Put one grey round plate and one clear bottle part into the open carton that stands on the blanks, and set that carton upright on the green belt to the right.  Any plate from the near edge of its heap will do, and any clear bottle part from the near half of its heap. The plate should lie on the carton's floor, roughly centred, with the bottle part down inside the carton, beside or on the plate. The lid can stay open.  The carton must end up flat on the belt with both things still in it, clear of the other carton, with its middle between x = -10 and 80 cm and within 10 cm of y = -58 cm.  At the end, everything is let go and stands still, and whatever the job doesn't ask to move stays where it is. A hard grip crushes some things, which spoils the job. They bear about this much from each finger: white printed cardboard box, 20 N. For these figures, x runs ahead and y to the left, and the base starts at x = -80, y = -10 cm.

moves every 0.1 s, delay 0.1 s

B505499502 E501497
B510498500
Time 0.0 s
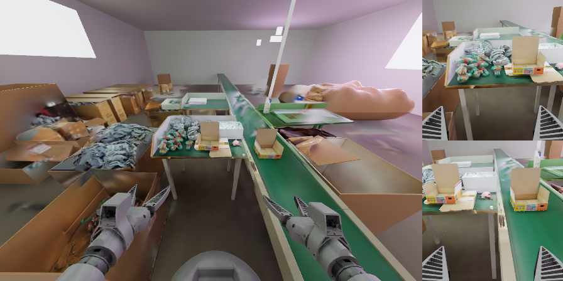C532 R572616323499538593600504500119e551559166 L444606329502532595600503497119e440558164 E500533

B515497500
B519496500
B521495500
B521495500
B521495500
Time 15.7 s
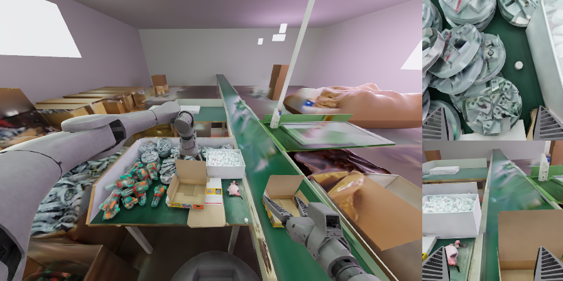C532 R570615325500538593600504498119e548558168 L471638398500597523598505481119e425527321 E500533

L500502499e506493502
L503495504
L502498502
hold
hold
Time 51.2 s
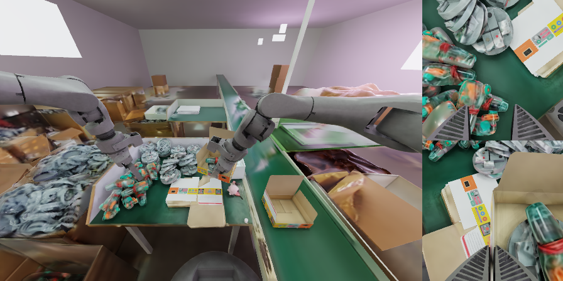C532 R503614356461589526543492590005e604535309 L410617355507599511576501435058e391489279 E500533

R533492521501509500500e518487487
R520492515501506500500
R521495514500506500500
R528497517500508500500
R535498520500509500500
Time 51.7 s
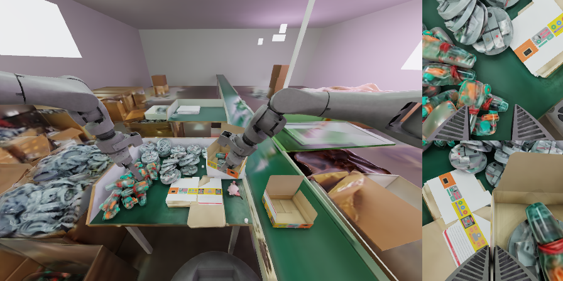C532 R515611364465588531553492584005e610532304 L410617355507599511576501435058e391489279 E500533

R524499513500506500500
R524500514500506500500
R529500517500508500500
R535501520500509499500e510495490
R524501513500506499500e506494493
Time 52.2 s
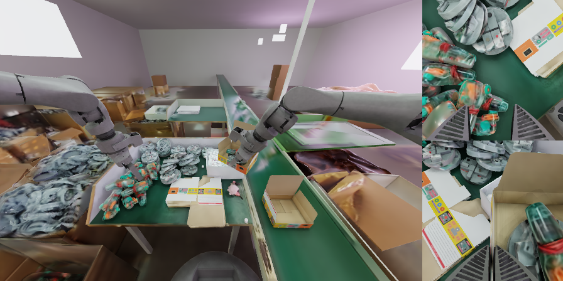C532 R529612371469588535564492577005e615532299 L410617355507599511576501435058e391489279 E500533

R522496517501506500500
R528498519501508500500
R535501521500509500500
R523500514500506500500
R524502513500506500500
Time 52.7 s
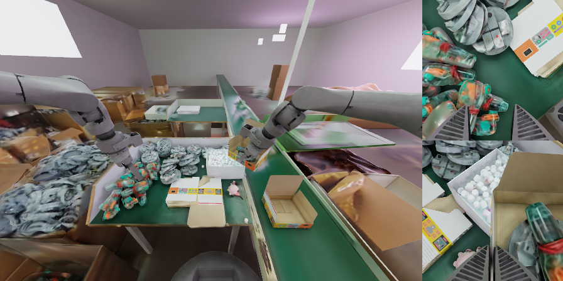C532 R541611378473588539572492569005e618531296 L410617355507599511576501435058e391489279 E500533

R529504515500508500500
R536505519500510500500
R523504512500506500500
R523506512500506499500
R527508515499508500500
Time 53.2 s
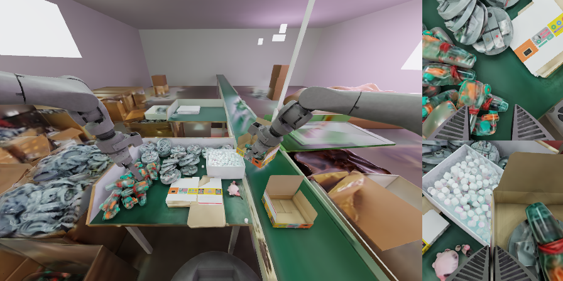C532 R553612385478588542580492560005e620532293 L410617355507599511576501435058e391489279 E500533

R534510519499510500500
R523507512500506500500
R521510510500506500500
R526514513500508500500
R533518516499509499500
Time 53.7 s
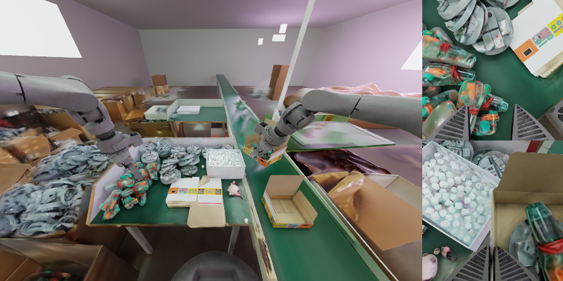C532 R565616392483588544587492549005e621534293 L410617355507599511576501435058e391489279 E500533

R522512511499506499500
R517516509500505500500
R521522511500507500500
R527528512499509500500
R517518508500505500500
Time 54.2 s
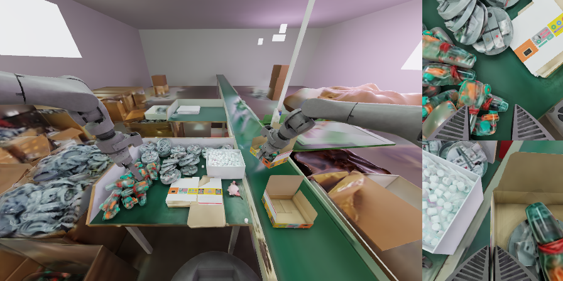C532 R577624398489588546592492538005e620537293 L410617355507599511576501435058e391489279 E500533

R513522506500504500500
R514529507500505500500
R518536507499507500500
R511524504499504500500
R508526501499503499500
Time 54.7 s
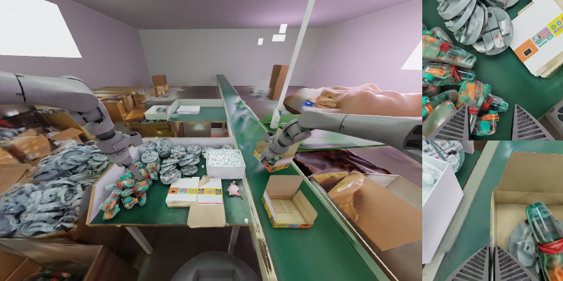C532 R584635402493588547595492530005e619542293 L410617355507599511576501435058e391489279 E500533

R506533502500503499500
R508538501500504500500
R505527500
R503522499499502500500
R502521499
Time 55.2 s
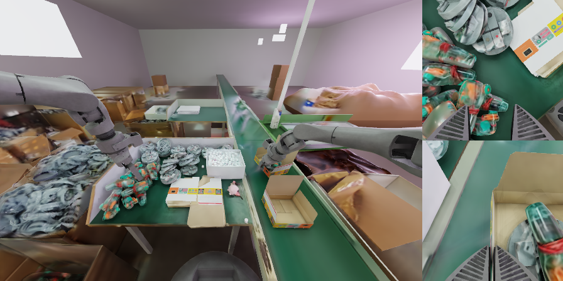C532 R587648403495588547597492525005e617547294 L410617355507599511576501435058e391489279 E500533

R502521498e495515500
R501518498500501499500e496514499
R501518495
R501514497
R501510499499501500500
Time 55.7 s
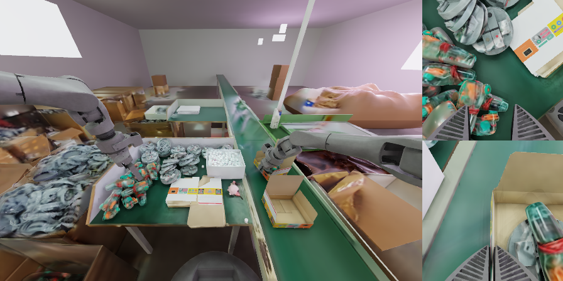C532 R587655403496588547597491523005e615552294 L410617355507599511576501435058e391489279 E500533

R501509499
R501508499
R501508498
R501508498
R501507499
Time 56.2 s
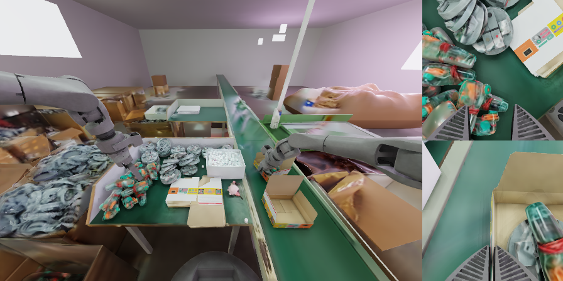C532 R587658403497588547597492522005e614553295 L410617355507599511576501435058e391489279 E500533

R501505499
R501503499
R501503499
R501503499
R501502499
hold
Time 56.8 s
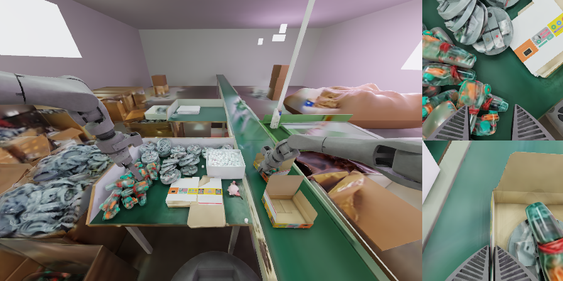C532 R587660403497588547597492522005e614553295 L410617355507599511576501435058e391489279 E500533

hold
hold
R501500500500501500513
R500500500500501500513
R500500500500501500509
hold
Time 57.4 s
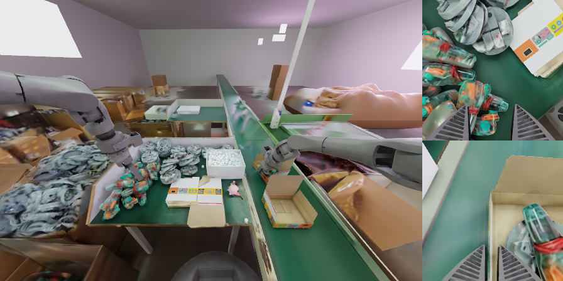C532 R588660403497588547597491522015e614553295 L410617355507599511576501435058e391489279 E500533

hold
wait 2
R500489499
R500479497
R501463494
R502453493
